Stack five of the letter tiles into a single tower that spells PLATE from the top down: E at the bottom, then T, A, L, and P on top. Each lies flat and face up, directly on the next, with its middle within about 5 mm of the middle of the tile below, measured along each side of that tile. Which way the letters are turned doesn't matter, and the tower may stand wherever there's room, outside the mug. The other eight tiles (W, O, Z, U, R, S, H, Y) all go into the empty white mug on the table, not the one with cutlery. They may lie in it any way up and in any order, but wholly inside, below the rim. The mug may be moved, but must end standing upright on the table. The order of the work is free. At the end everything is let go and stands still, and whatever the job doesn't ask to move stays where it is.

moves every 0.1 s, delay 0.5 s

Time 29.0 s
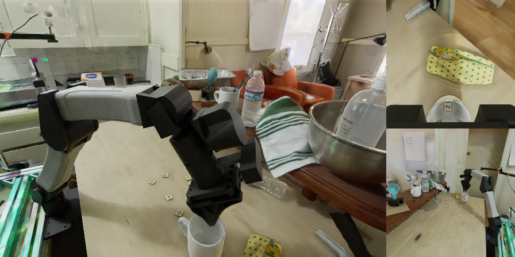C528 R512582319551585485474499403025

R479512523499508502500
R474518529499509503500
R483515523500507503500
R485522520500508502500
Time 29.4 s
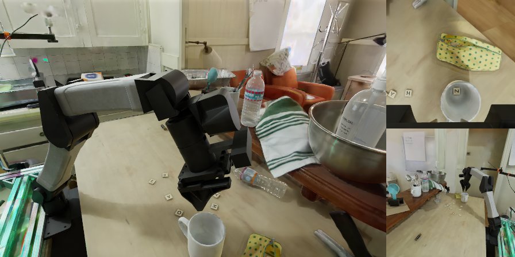C528 R507589328541591490474500403034

R486529519499510500500
R483530520499510501500
R484532521499509501500
R488531517499508500500
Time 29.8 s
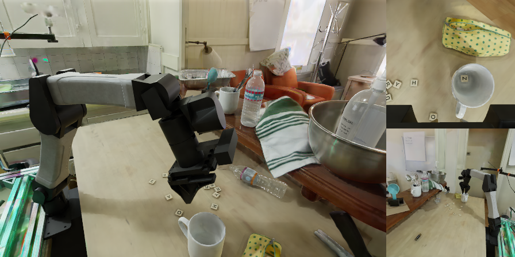C528 R501591336539591488470500405034

R487531514499508501500
R489525511499506501500
R491522507499505501500
R493519505498503501500
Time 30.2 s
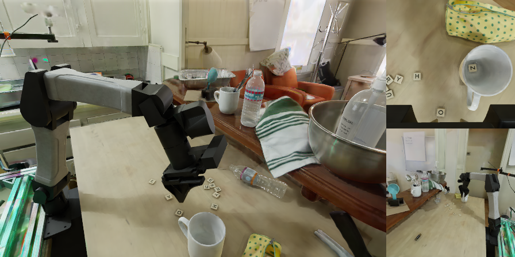C528 R498600342540591485463501407034

R493518504498503501500
R493517504
R494515504
R494514503
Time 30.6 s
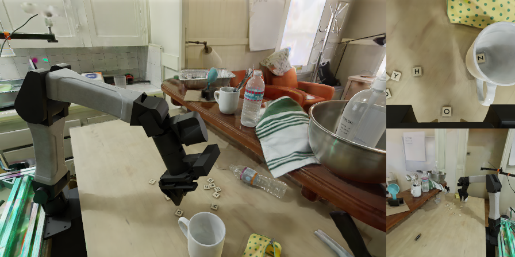C528 R495608345539591483458501409034

R494514503
R493515504
R494512503
R494509503
